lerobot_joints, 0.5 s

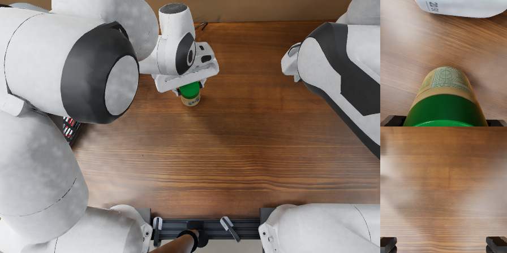R joints -1 -37 -1 -158 1 120 44, 335 -257 339, 0 2 -100, -2 -100 -2, 78. L joints -10 25 -12 -130 -12 140 14, 435 45 94, -30 -12 -95, 33 -94 1, 65. Camera 26 26 902, 32 2 -95, 0 -100 -2
{"right_j1.pos": -1.0, "right_j2.pos": -37.2, "right_j3.pos": -0.8, "right_j4.pos": -157.7, "right_j5.pos": 0.9, "right_j6.pos": 120.5, "right_j7.pos": 44.0, "right_grip.pos": 100, "left_j1.pos": -10.1, "left_j2.pos": 25.2, "left_j3.pos": -11.8, "left_j4.pos": -130.2, "left_j5.pos": -11.5, "left_j6.pos": 140.4, "left_j7.pos": 14.2, "left_grip.pos": 84}

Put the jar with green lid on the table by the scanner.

{"right_j1.pos": -1.0, "right_j2.pos": -37.2, "right_j3.pos": -0.8, "right_j4.pos": -157.7, "right_j5.pos": 0.9, "right_j6.pos": 120.5, "right_j7.pos": 44.0, "right_grip.pos": 100, "left_j1.pos": -11.5, "left_j2.pos": 28.7, "left_j3.pos": -10.9, "left_j4.pos": -127.4, "left_j5.pos": -10.2, "left_j6.pos": 141.0, "left_j7.pos": 11.8, "left_grip.pos": 77}
